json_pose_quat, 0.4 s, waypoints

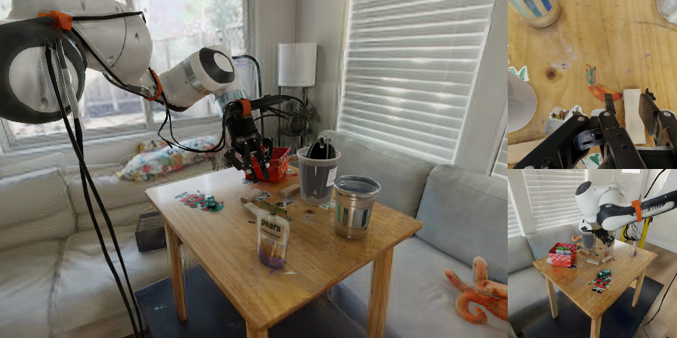R 622 27 105, -5 -55 -84, -96 25 -10, 30. Camera 142 -454 402, 64 67 -38, 72 -70 -2
{"arm": {"position": [0.622, 0.027, 0.105], "rotation": [0.193, 0.575, -0.767, 0.212], "gripper": 0.030}}

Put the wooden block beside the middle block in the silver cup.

{"arm": {"position": [0.617, 0.076, 0.066], "rotation": [0.271, 0.585, -0.735, 0.212], "gripper": 0.046}}
